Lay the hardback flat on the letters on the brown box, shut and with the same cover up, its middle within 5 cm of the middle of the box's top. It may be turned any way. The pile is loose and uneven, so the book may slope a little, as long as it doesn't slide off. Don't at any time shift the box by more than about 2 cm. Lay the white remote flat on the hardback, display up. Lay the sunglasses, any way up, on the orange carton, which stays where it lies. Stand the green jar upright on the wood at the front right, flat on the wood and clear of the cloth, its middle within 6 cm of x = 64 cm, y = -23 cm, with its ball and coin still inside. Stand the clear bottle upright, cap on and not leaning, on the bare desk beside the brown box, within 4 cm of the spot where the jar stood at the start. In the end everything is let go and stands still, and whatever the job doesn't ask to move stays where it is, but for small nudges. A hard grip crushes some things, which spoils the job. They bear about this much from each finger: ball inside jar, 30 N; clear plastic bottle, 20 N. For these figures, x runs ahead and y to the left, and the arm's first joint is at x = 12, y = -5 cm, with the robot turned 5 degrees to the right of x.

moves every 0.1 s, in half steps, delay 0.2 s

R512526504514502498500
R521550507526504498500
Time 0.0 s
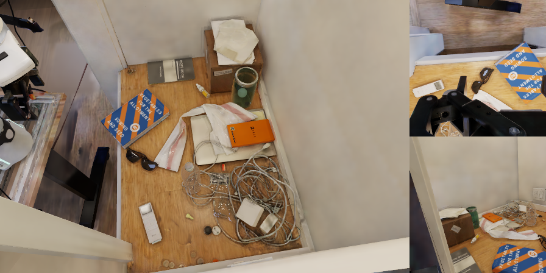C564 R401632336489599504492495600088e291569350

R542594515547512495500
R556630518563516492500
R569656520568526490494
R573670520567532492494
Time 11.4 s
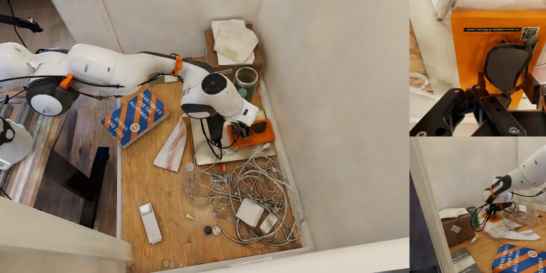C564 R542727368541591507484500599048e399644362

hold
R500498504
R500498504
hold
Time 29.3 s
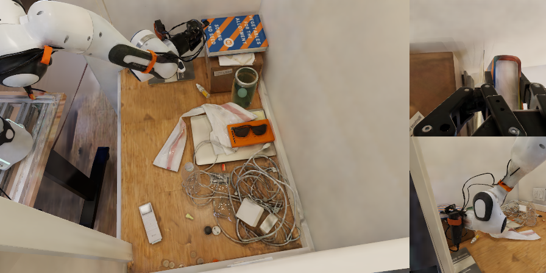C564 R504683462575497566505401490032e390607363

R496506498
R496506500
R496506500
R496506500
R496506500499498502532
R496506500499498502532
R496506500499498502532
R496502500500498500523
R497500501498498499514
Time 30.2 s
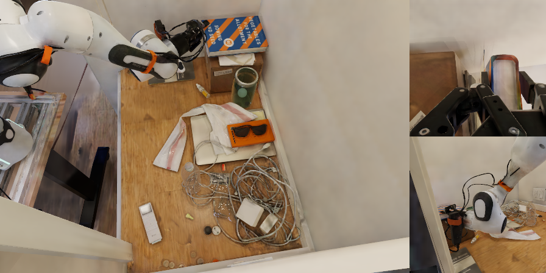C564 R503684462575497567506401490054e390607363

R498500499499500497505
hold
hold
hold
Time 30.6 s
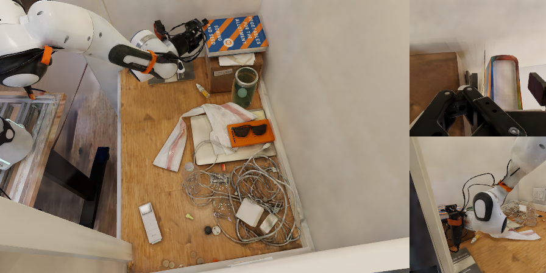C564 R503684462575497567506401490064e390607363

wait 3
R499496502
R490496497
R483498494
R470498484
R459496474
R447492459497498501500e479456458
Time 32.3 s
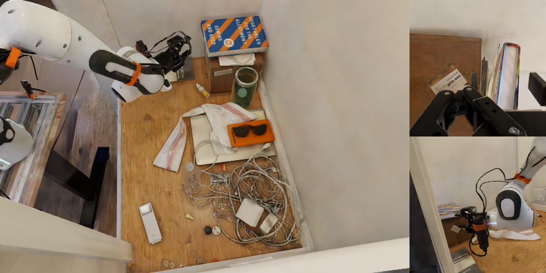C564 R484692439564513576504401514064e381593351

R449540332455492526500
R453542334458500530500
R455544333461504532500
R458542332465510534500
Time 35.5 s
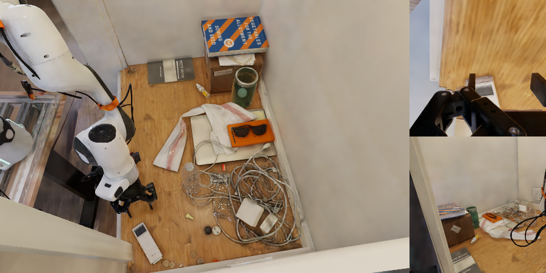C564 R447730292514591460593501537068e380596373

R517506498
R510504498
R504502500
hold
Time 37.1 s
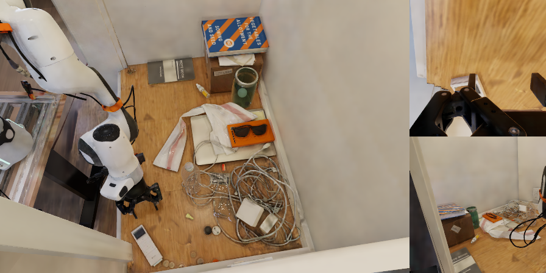C564 R450731289517589457593500536069e382598372

R469506430482498495506
R471518433481498497500
R482534452487496500500
R491546469491496500500
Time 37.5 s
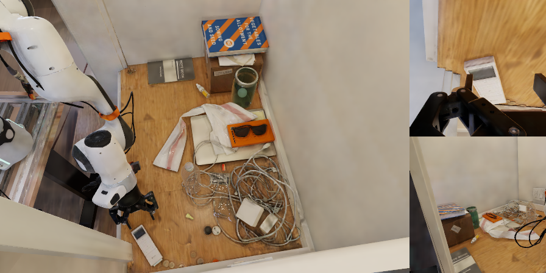C564 R447730280520585451593498535076e384599368

R498546481495496502500
R506538485496496503500
R508524488496496503500
R508514493
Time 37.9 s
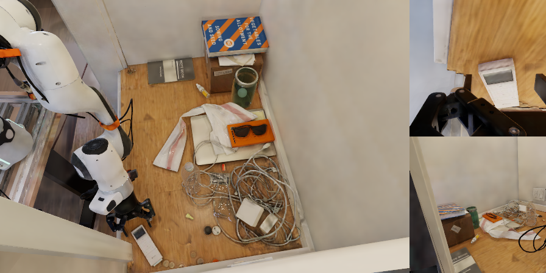C564 R445736276520584449593499535076e387603365

R507508495
R505506496
R503506495
R503506495
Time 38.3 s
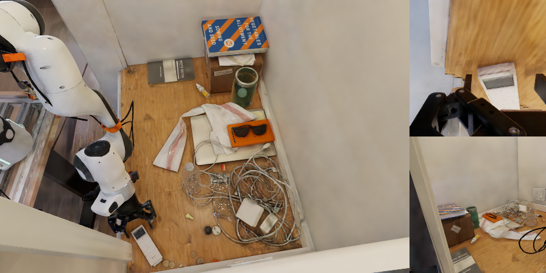C564 R445737276520583449593499536076e388604364

R501506494497498501460
R500506496497498501460
R499504497498500499460
R501502498500500500460
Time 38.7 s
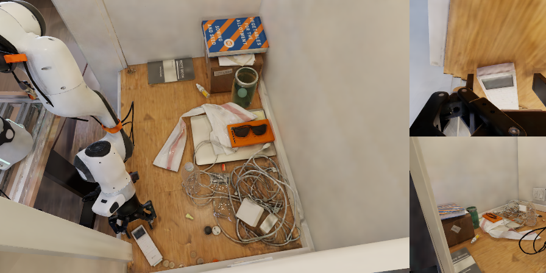C564 R446737275521583448593500537062e388605364

R502498501500500500460
R499498502500500500460
R499500502502500501460
R499500502502500501460
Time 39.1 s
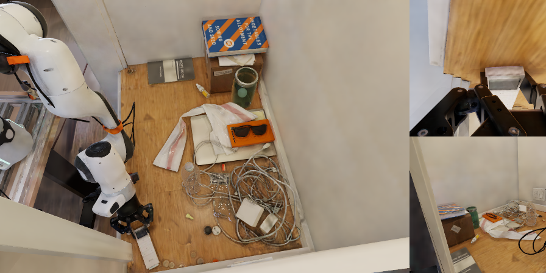C564 R446737275521583448593500538043e389606364

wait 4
R499490502
R499482502
R499460502
R499440502
R497428505
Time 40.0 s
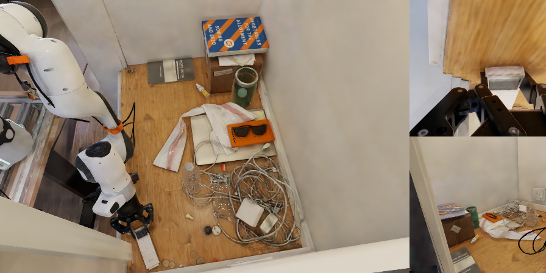C564 R446736274521582447593501538043e388604365

R495428511
R489448517
R483468516
R481482515
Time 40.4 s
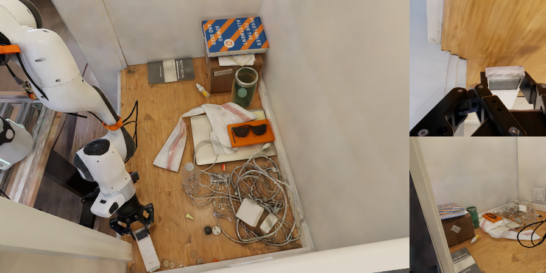C564 R448728274521582447593500538043e386602366

R481488511
R484488510
R486488509
R488488510
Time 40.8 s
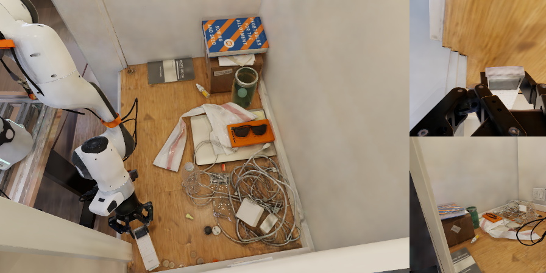C564 R447728274521583448593500538043e384600367

R492490507
R495494504
hold
hold
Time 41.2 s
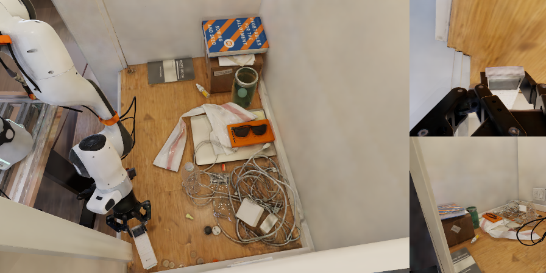C564 R445726276521583448593500537043e383598368

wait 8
R510484516510504494490
R516466535521508490490
R523442577540514483490
R531422615557520477490
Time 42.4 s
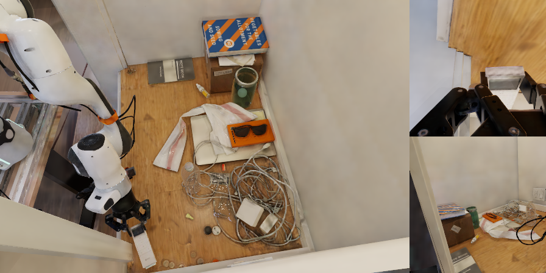C564 R446725277521585451593498536043e379594367

R531416653570520478490
R525418679576520479490e370382442
R513430693575516485490
R504438698573512490490
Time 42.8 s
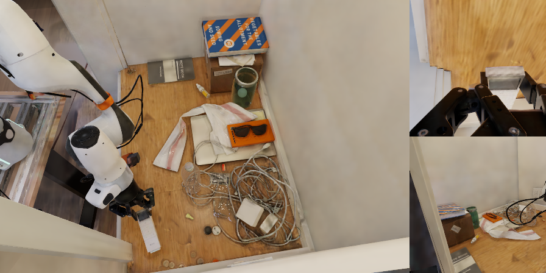C564 R452716293525593473595482526043e370584364

R504444698564504494490
R509446696555498497490
R519448690543486500490
R526450685532478499490
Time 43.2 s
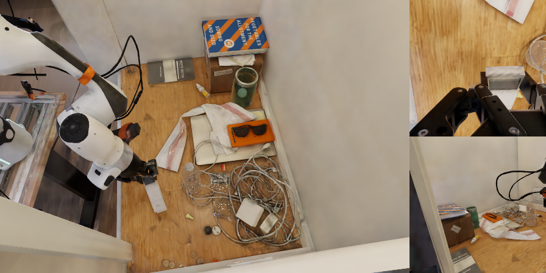C564 R455708322528596505594471517043e357574358

R543450675520466497490
R557448669510458494490
R573446659497448487490
R582446650489440483490
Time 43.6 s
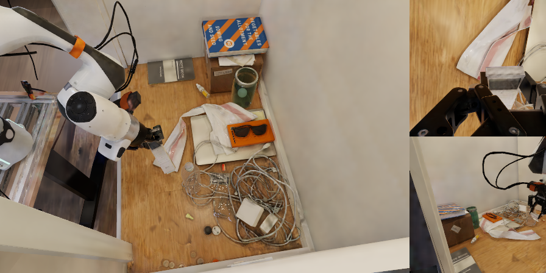C564 R461699353527593524588466532043e351571358

R589448642480436478490
R596454637474434476490
R603460632471434474490
R610464631468434470490
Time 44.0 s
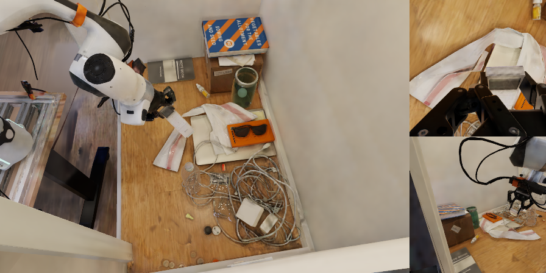C564 R473688377530591528567459562043e352572363

R616466629466434466490
R619468631463434463490
R623468633462436460490
R625470637463438458490
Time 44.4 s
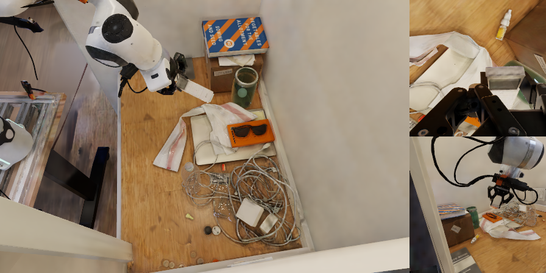C564 R484680395535590527538460583043e356575369

R626474639465438459490
R626478644465438459490e577576555
R623488646468440461490
R622496648470440462490
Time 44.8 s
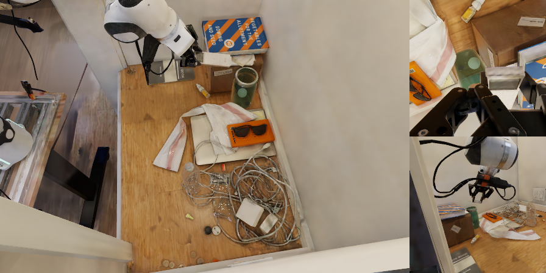C564 R499672416543586527499471596043e362581377

R613512635477444470490
R605524624482446477490
R586542596488458489490
R570554570493468496490
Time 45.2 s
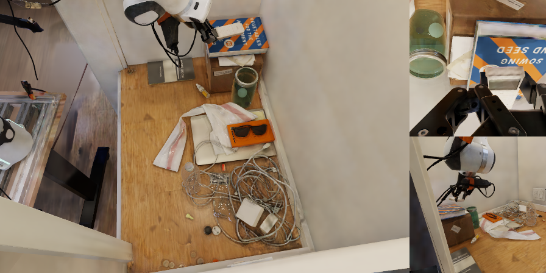C564 R511670438548582531466485593043e371591382

R553560541496482498490
R538564522498490499490
R527556514
R518546509
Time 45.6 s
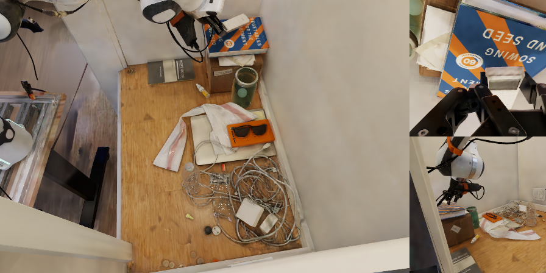C564 R517676446545582535453489588043e379601385

R513530509
R512520508
R511516505
R509516505
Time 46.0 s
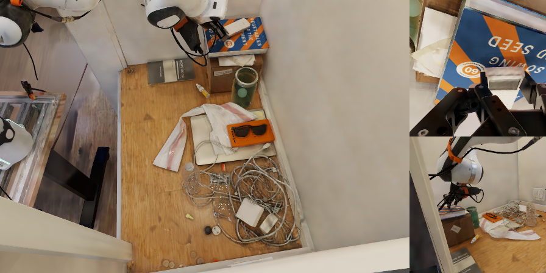C564 R518679446545583535452489587043e381604385

R509518505
R509520505
R507518504
R508512502
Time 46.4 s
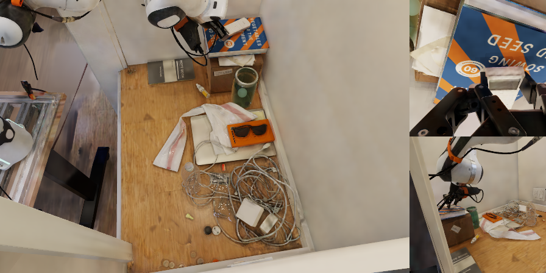C564 R519680447544582535452489587043e381605385

R506504501
R504498500
R502496501
hold
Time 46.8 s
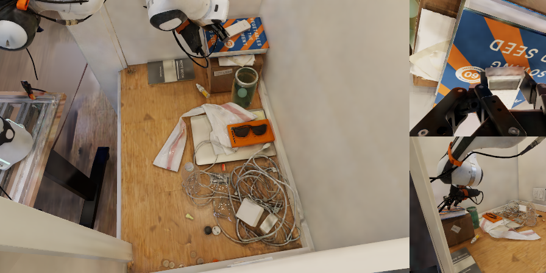C564 R519682447544583535452489587043e382607385

hold
hold
hold
R498502499502502501524
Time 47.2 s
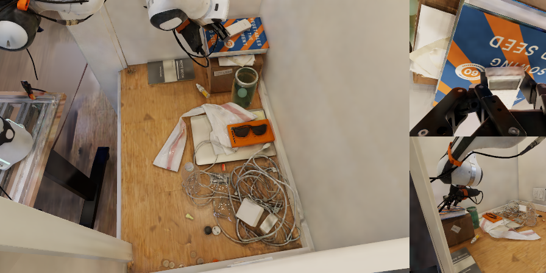C564 R520681447545582535452489587043e382607385

R496502498500500500524
R496502498500500500524
R496502498500500500517
R496504498499500502507
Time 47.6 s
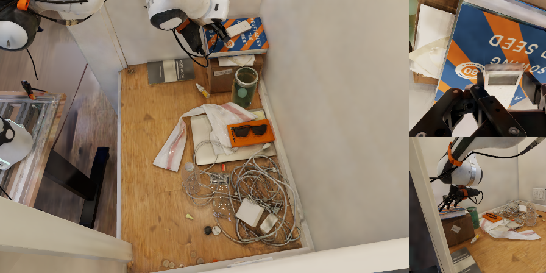C564 R520681447545582535452489587060e382607385

R496504498
R496504498
R496502498
R496502498
hold
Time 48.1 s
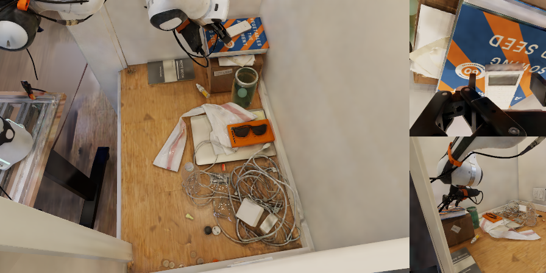C564 R520681447545582535452489587067e382607385

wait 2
R496488498
R493478496
R496458482502502501500
R498440470502504501500
R513444435504512502488
R526456405505516503488
R544496374504522502483
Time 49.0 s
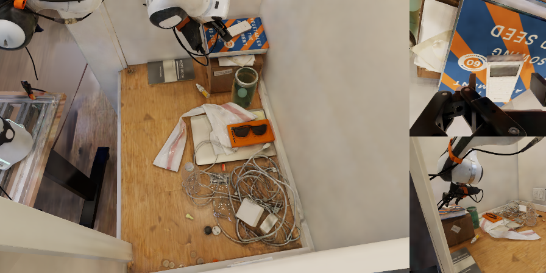C564 R522675443547581535456488589059e382605383

R560528358503526499492
R568558355500526496486
R577574364497524489493
R574578383492520485495
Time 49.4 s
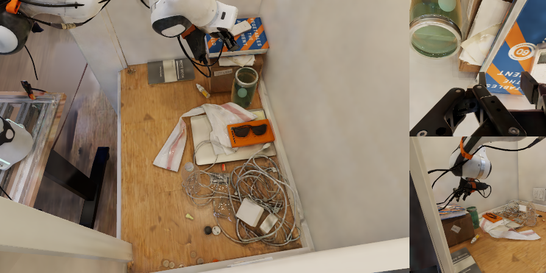C564 R529676423550581529465488593044e384605379

R571576402487514482500
R559554434486508484500
R551534459488502485500
R538512483490498488500
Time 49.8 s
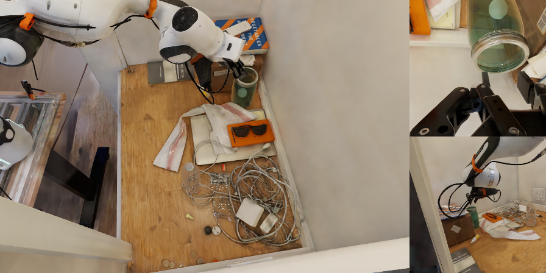C564 R538690404557580518475496597039e389611376

R529498497494496490500
R524492501496496491500
R520490501496496494500
R518494500496496494500
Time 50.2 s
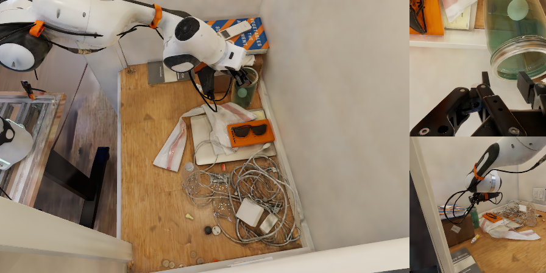C564 R540691402559579517475498597039e390615376

R518496500496496494500
R513498500496498494500
R511500501
R506500501
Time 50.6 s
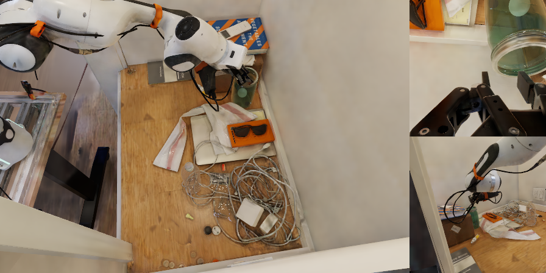C564 R541691402560578516474500597039e391616376

hold
hold
hold
R496498503
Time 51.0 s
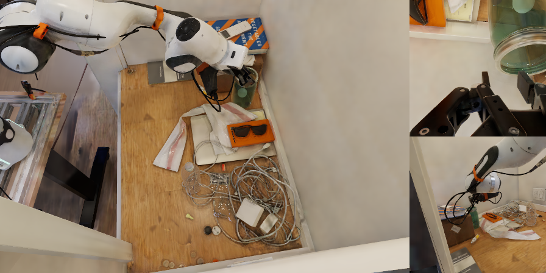C564 R542691402561577516474501597039e391617376

R496500503
hold
hold
hold
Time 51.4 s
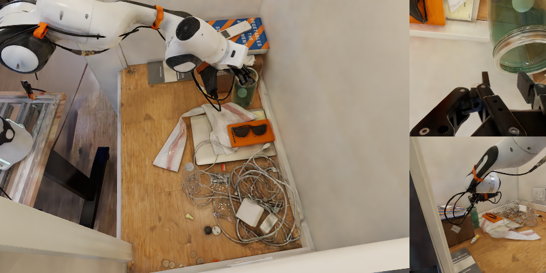C564 R542690403561577516474501596039e391617376

R496502498
hold
R499510497
R503518495
R509534496
R513546496
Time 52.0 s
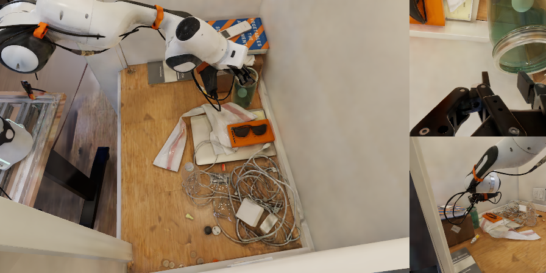C564 R542691403561577516474500597039e391618377

R520550497
R525550499
R525538499
R524528501
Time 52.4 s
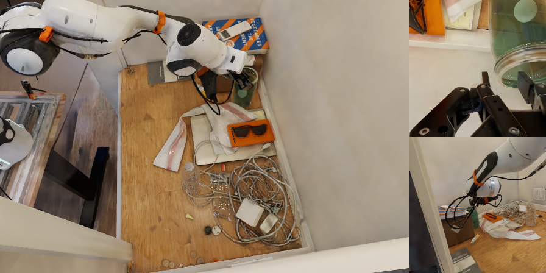C564 R542699402560578515474501597039e392622377

R520512501
R517502502
R515496501
R513496502
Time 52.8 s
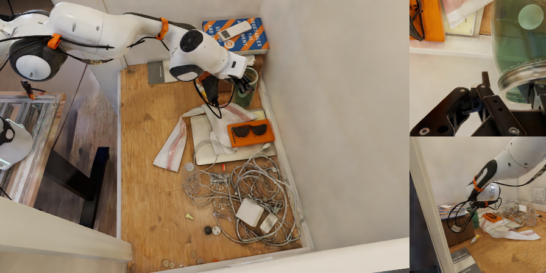C564 R544702402561578515474502597039e394625377

R511498501
R509500500
R507500499504500502460
R504500500504500502460
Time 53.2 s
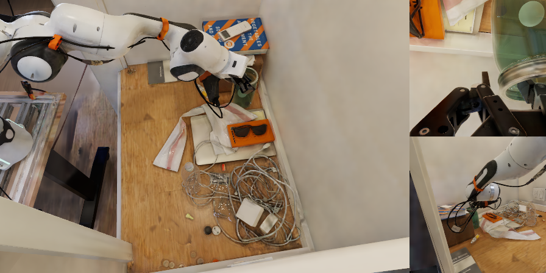C564 R545702402561577515474501597037e394626376

R502500501502500501464
R498502504501500503474
R496502503501500503484
R496502503499500502486
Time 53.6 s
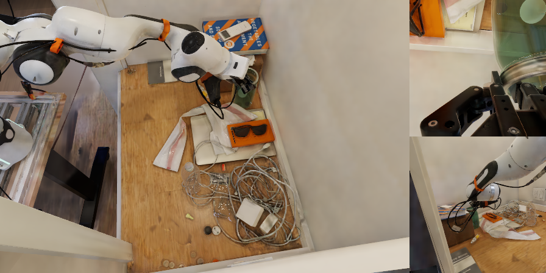C564 R546702402562577516474500597013e394627376

R496502503499500502486
R496502503499500502486
R496502503
hold
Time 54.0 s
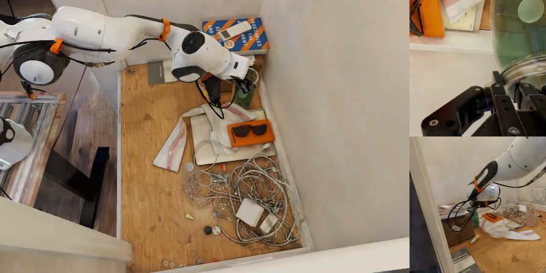C564 R546702402561577516474500597013e394627376

hold
hold
R498496495
R499490488
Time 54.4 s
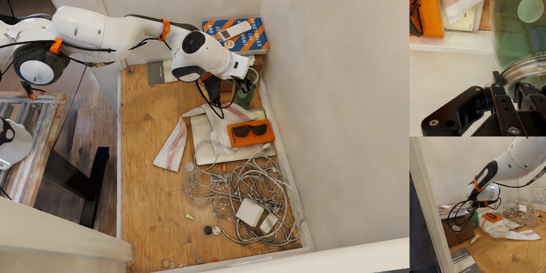C564 R545702402561577516474500597013e394627376

R500468482
R500446473
R501430471
R504414471
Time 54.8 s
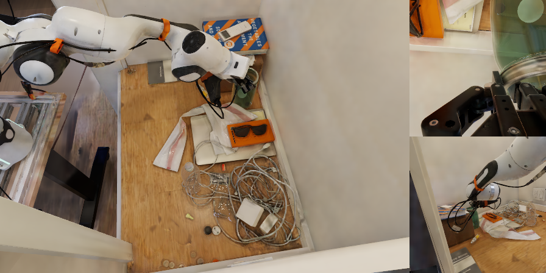C564 R545701402560578516474500597013e394627375

R503420477
R503432481
R499450484
R498464486
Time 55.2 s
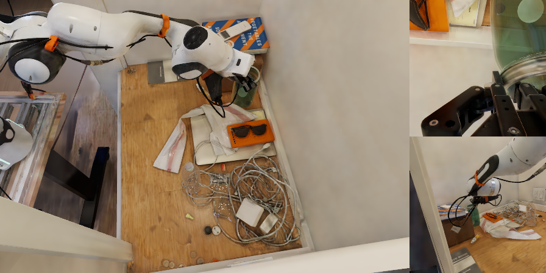C564 R546695400560578517474499597013e394625375

R498468486
R498468486
R497470487
R497476489
